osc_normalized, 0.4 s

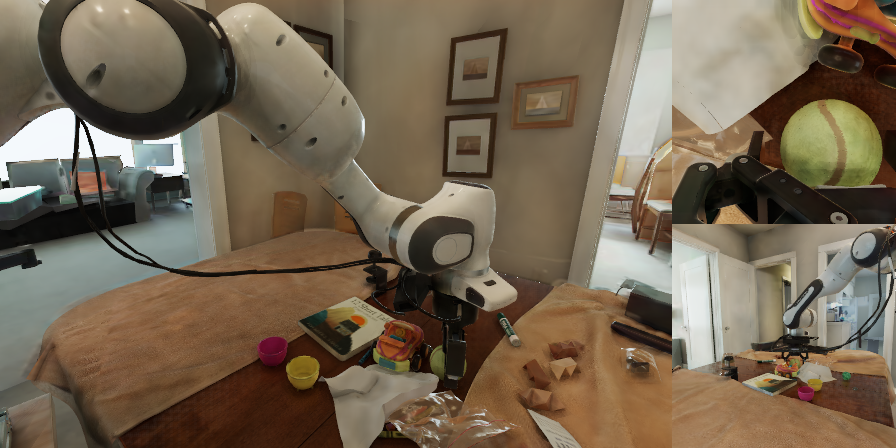R 689 -201 19, 0 0 -100, 84 54 1, 88. Camera 197 -440 443, 64 72 -27, 74 -67 0

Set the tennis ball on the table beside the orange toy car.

[0.003, 0.000, 0.392, -0.001, -0.004, 0.000, -0.99]
